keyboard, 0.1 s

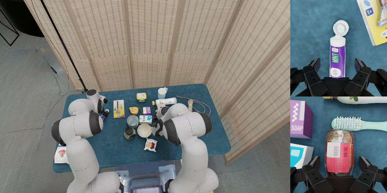R 127 1224 625, -4 94 33, 99 0 13, 80. L -372 1208 646, 0 100 -1, 95 0 -33, 72. Camera 1257, 0 82 57, 100 0 0

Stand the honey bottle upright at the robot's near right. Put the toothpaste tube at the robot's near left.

R> f1 x4 L> f4 x4
